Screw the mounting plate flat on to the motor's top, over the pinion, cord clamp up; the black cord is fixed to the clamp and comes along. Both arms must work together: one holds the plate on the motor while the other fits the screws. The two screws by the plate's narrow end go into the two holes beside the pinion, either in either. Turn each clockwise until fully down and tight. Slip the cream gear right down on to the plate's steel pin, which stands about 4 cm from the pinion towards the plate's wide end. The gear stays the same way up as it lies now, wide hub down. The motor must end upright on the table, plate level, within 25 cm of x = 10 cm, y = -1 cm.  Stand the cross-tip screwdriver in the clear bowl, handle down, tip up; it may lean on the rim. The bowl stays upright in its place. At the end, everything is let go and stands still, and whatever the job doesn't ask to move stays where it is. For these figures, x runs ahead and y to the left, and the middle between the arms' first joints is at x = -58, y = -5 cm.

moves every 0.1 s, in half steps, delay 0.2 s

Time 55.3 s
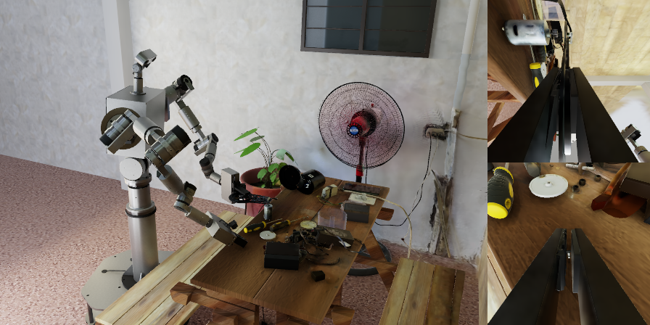C520 R498710618571564529538499408005e435602559 L501690685560499420500400501006e453668812

R500504500e511498507
R500506500e513498509
R500500500
R500500500
hold
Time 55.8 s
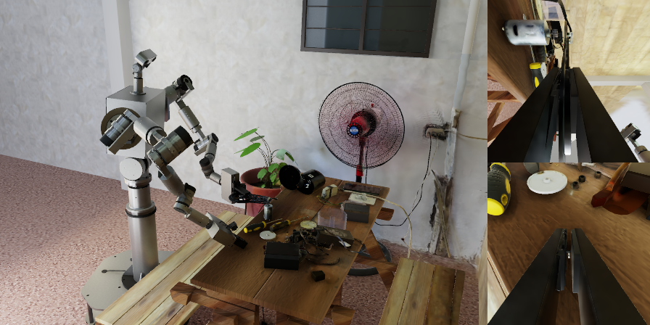C520 R498711617572564529538499407005e436602560 L501690685560499420500400501006e453668812

R498500500
hold
R500500500500500500514
R500500500500500500513
hold
hold
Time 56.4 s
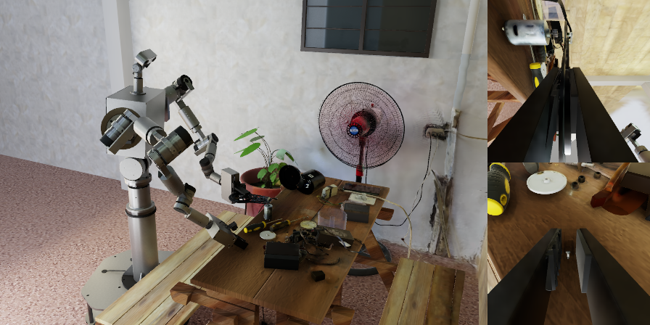C520 R499711617572563529538499407017e436602560 L501690685560499420500400501006e453668812

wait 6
R500488500
R500476500
R500462500
R502450500
R504458500495500511500
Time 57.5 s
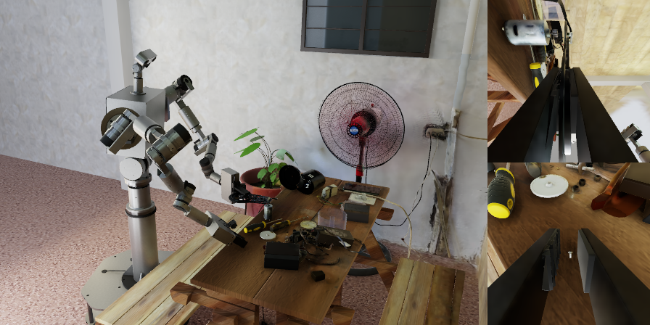C520 R498707618571564529538500407018e435597560 L501690685560499420500400501006e453668812

R504470500490500521500
R511476505487498527500
R513486505483498534500
R515488505484498538500e590384620
R519482506482496540500e619356705
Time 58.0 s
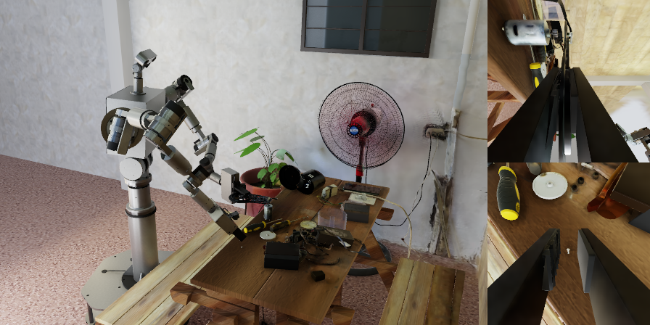C520 R496702617557579523539499408018e437583565 L501690685560499420500400501006e453668812

R516484498477494536500e620372804
R533474493484496518500e575422752
R525478484480494522500e541486775
R510492497479496536500
R504498502478490538500
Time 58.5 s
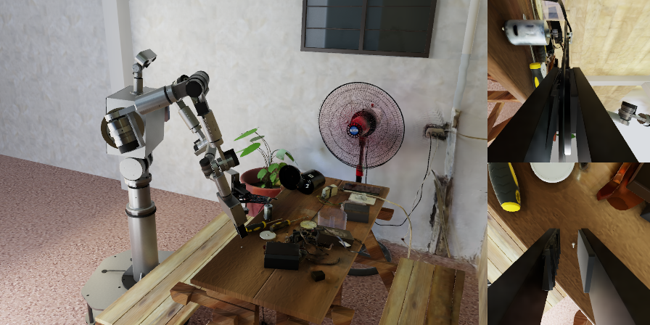C520 R498700619529595514540501408018e459562614 L501690685560499420500400501006e453668812

R506506499483492530500
R502514498486494525500
R502526498493496513500
R500536500
R498534500
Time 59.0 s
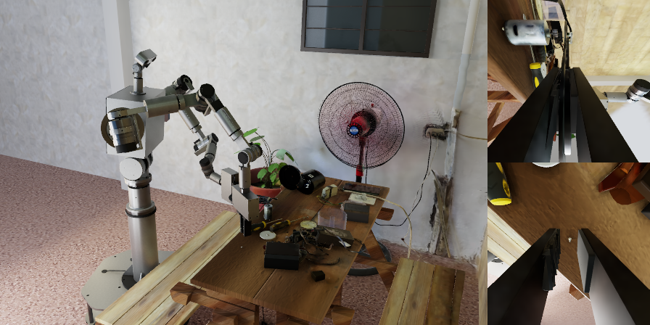C520 R500701619502600501544500410018e463575654 L501690685560499420500400501006e453668812

R498532500
R498524500
R500516500
R500508500
Re501494492
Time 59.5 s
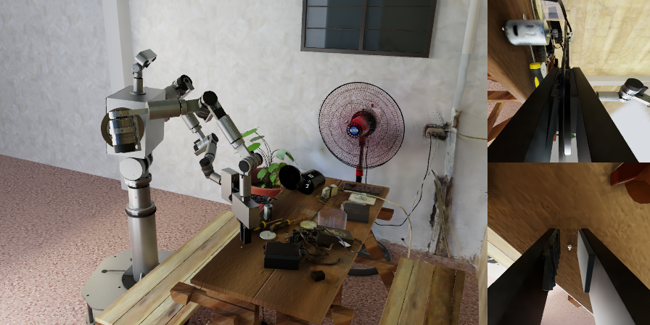C520 R500709619501600500544500410018e465581653 L501690685560499420500400501006e453668812

Re499492492
hold
hold
hold
R500502500
